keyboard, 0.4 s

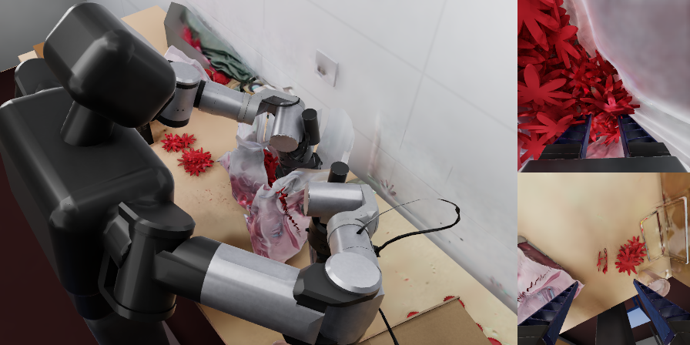R 130 1011 561, 0 100 0, 3 0 -100, 103. L 123 1061 871, 18 97 16, 91 -23 34, 44. Camera 1141, 0 75 66, 100 0 0

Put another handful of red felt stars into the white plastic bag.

R> d2 f2 s3 L> d2 w1 x44
